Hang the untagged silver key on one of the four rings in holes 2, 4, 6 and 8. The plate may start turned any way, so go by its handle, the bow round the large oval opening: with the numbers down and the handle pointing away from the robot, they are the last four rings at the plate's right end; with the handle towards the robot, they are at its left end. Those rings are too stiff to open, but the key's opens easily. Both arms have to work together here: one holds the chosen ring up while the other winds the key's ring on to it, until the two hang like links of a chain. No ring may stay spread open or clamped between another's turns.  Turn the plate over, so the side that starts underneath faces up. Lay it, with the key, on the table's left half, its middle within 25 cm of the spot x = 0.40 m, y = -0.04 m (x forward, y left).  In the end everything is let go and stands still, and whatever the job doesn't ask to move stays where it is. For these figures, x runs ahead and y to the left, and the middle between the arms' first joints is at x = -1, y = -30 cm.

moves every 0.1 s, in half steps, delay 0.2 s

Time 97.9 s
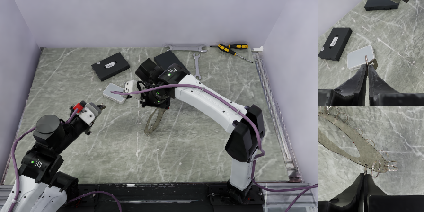C559 R501696365477593527510475596001 L453675351557512581575535443003

R462482494505508516500
R466482495505506516500
R467484497506506515500
R470484501506504515500
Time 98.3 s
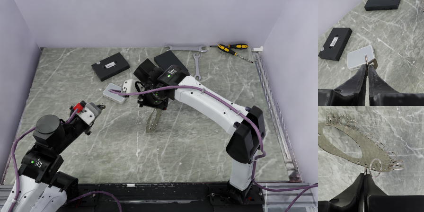C559 R499695364474592528514474596001 L453675351557512581575535443003

R474488502504504512500
R476490502505504510500
R478492501503502509500
R478492501503502509500
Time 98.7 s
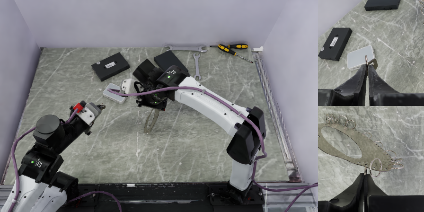C559 R497694363472591529515474595001 L453675351557512581575535443003

R478492501503502509500
R480492502504502508500
R485492501504502506500
R491494501
